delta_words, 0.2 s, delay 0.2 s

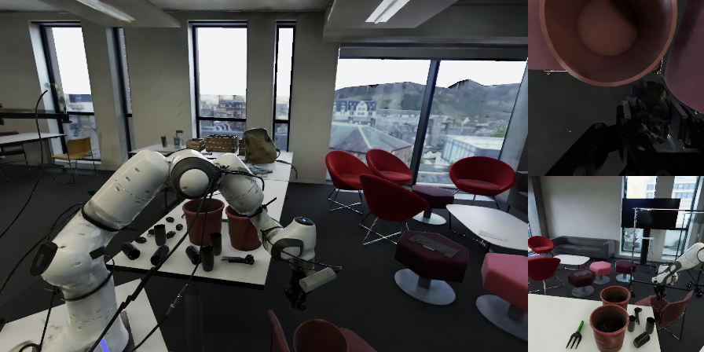R 153 732 808, 1 100 0, -84 1 -55, 38. Camera 735, 1 28 96, 100 -3 0

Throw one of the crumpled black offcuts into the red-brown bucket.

R right 57 down 46 near 40 ccw 5 tipleft 1 close 38
